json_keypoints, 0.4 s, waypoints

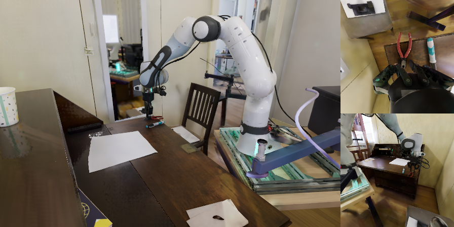R 512 -375 12, 2 3 -100, -27 96 2, 34. Camera 452 858 541, -6 -92 -38, -100 6 0
{"arm": {"points": [509.5, -377.9, 131.4, 519.7, -400.9, 11.0, 505.2, -348.7, 12.0]}}

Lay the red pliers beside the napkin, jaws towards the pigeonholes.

{"arm": {"points": [512.0, -378.7, 129.0, 518.8, -386.3, 9.0, 513.4, -367.0, 9.1]}}
